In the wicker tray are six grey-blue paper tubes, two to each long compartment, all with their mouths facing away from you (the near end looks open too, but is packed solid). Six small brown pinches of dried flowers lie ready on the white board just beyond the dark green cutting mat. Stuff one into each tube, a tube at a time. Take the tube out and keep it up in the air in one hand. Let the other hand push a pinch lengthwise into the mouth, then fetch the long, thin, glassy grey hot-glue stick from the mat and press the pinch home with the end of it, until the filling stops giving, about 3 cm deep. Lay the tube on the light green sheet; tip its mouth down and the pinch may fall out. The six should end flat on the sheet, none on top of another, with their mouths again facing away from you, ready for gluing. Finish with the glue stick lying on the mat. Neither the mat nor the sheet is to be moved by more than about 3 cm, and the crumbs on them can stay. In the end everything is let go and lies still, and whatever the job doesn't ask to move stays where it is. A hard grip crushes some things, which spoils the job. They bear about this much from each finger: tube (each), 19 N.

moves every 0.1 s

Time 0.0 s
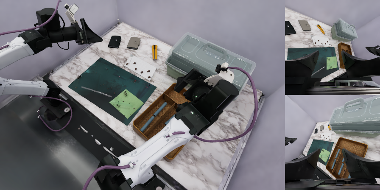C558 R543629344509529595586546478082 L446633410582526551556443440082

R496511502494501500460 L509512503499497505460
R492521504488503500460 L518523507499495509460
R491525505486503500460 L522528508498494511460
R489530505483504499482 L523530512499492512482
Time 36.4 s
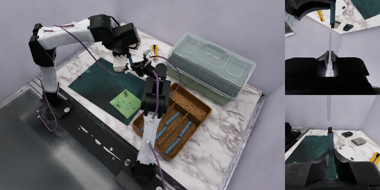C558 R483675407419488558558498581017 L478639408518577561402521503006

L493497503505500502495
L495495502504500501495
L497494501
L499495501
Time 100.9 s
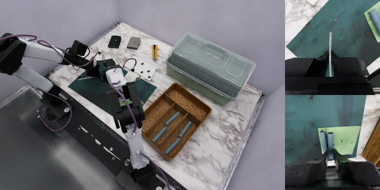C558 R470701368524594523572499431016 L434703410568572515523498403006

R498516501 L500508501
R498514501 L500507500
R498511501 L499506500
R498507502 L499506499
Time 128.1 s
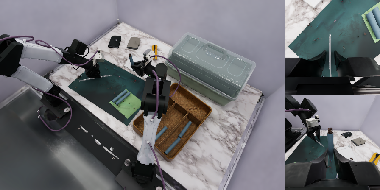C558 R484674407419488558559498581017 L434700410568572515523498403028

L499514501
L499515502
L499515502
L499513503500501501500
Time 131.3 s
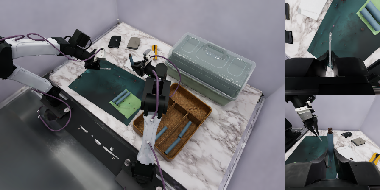C558 R484674407419488558559498581017 L437686411561578514500518402006

L498460499517516521495
L501460501518516520495
L502462502518516521495
L504465502518516521495
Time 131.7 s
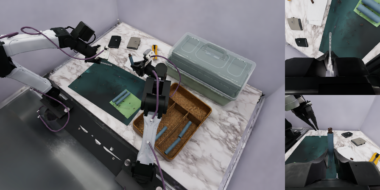C558 R484674407419488558559498581017 L441674411552583517479532408006

L505466503518515521495
L506464503519515521495
L507462504519515520495
L508461505520515520495
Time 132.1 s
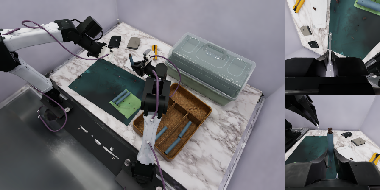C558 R484674407419488558559498581017 L447664411543587522458541419006

L507461505520515520495
L507461505520515521495
L507461505520515520495
L507460505520516520495
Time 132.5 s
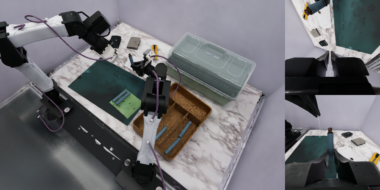C558 R484674407419488558559498581017 L454653412535589530439546435006

L506460505520516520495
L506458505521516521495
L506458505521516521495
L507460504521516521495
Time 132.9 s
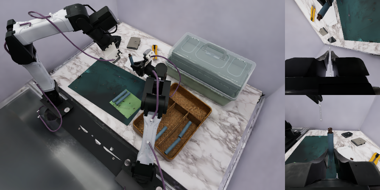C558 R484674407419488558559498581017 L460643412529588539423545455006

L507461504521516521495
L509466502521516521495
L511469500521516521495
L515476498522517521495
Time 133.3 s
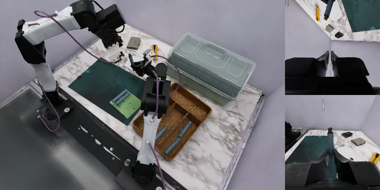C558 R484674407419488558559498581017 L467635412524585548411539476006

L518480496522517521495
L519485496522516519495
L518487496520513517495
L515487497519511514495
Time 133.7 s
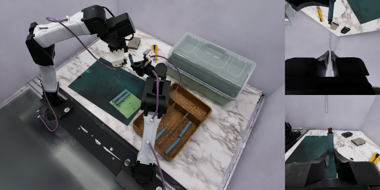C558 R484674407419488558559498581017 L476635410520581555404526497006

L508485500515507510495
L501489501512504507495
L497492502509501504495
L496495501508500502495
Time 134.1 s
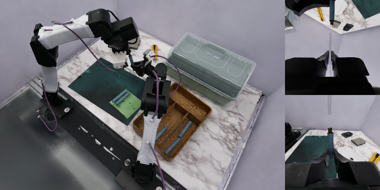C558 R484674407419488558559498581017 L479636409519579559402521503006

L496497500507500502495
L496498500507500502495
L496494499507500500495
L496493499507500500495
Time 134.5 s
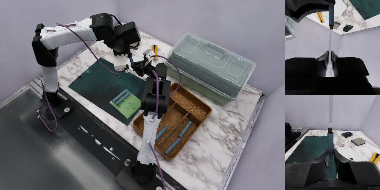C558 R484674407419488558559498581017 L479640409517579559402519503006

L495491499507499500495
L494487499507499499495
L493485500507499499495
L492486500507499499495
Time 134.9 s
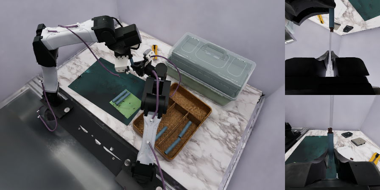C558 R484674407419488558559498581017 L480642409517579559402519504006

L492484500507499499495
L492483500507499499495
L491481500507499499495
L491481500507499499495
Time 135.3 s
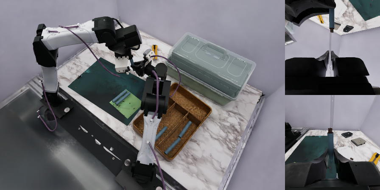C558 R484674407419488558559498581017 L480642409518578560402519504006

L491483500506499499495
L492486500504499500495
L493493501
L496499501
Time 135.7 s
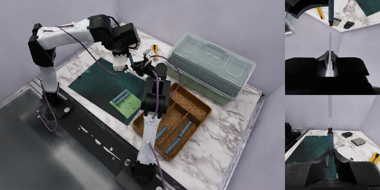C558 R484674407419488558559498581017 L478637409518575564402520505006

L499502501
L501502500
L502502500
L502502500
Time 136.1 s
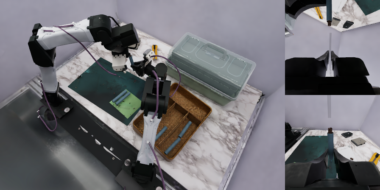C558 R484674407419488558559498581017 L478637409517575564402519505006

L503501500
L503501500
L503501500
L503502500
L502503500
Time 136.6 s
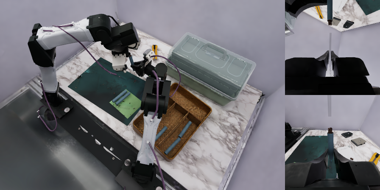C558 R484674407419488558559498581017 L478636409518575564402519505006

L502504500
L502504500
L502503500
L501502500
hold
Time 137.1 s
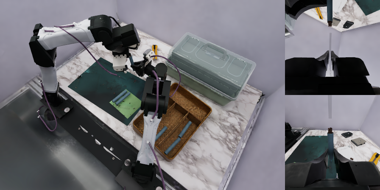C558 R484674407419488558559498581017 L478637409517575564402518505006

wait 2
L501503499
L502505498
L503508498
L503509498
L502512498
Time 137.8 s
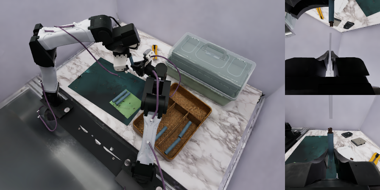C558 R484674407419488558559498581017 L479638409518575564402521504006

L502515497
L501515497
L501512497
L501508497
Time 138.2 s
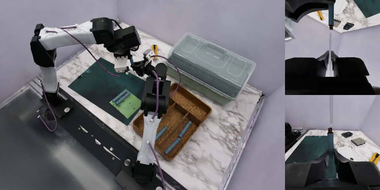C558 R484674407419488558559498581017 L479640409518575564402520504006

L500507497
L500506497
L499506497
L499505497
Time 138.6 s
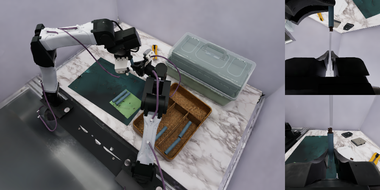C558 R484674407419488558559498581017 L480642409517575563402519504006

L499502498
hold
L499497500
L498497501
L498497501
L498498501
L499497501
L499497501
L499497501
L499497500
L499497501
L499497501
L499497500
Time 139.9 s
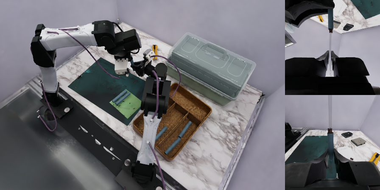C558 R484674407419488558559498581017 L480642408517575563402519504006

L499497500
L499498501
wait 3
L499500500
L499501500
L500503500
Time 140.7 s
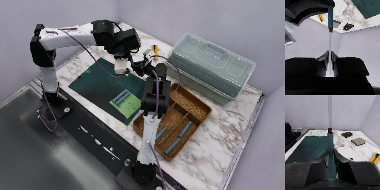C558 R484674407419488558559498581017 L479642408518575563402519504006

L500506500
L501509499
L502511499
L503510499
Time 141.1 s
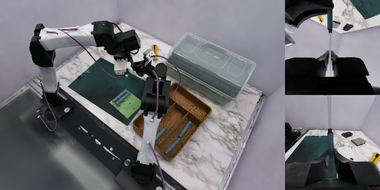C558 R484674407419488558559498581017 L479643408517575563402519504006

L504509499
L503507499
L503506499
L502505499
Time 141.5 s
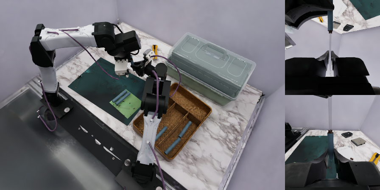C558 R484674407419488558559498581017 L480644408517575563402519504006

L502505499
L502505499
L502505499
L501504499
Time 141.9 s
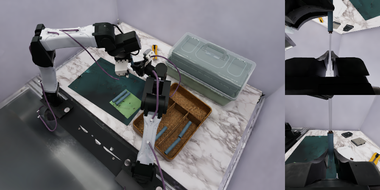C558 R484674407419488558559498581017 L480645408517575563402519504006

L501503499
L501502499
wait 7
L501502499
L502504499
L502507499
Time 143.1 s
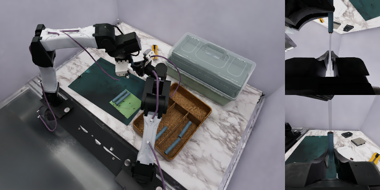C558 R484674407419488558559498581017 L480645408518575564402519504006

L503512499
L503515499
L503512499
L503510499
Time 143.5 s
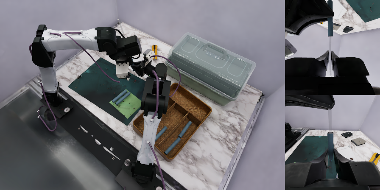C558 R484674407419488558559498581017 L480649408517575564402519504006

L504509500
L504510499
L504511499
L504512499
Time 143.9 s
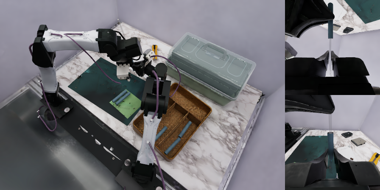C558 R484674407419488558559498581017 L481651407518575564402519504006

L503510500
L503507500
L502505500
L502505500
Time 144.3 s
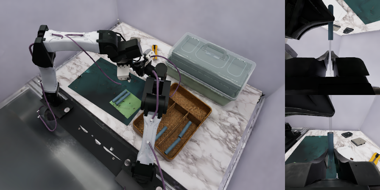C558 R484674407419488558559498581017 L481652407518575564402520504006

L502505500
L502505500
L502504500
L502504500
L502504500
L501504500
L501504500
L501504500
L501504500
L501504500
L501504500
L501503500
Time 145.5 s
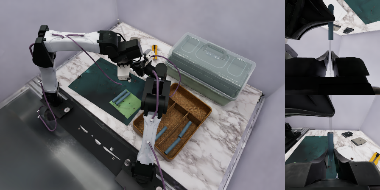C558 R484675408419488558559499581017 L481652407518575564402519504006

L501503499
L501502499
L500502499
L500502499
L500502499
L500502499
L500502499
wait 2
L497495501
L494489502
L492483503
L491477504
L489470504
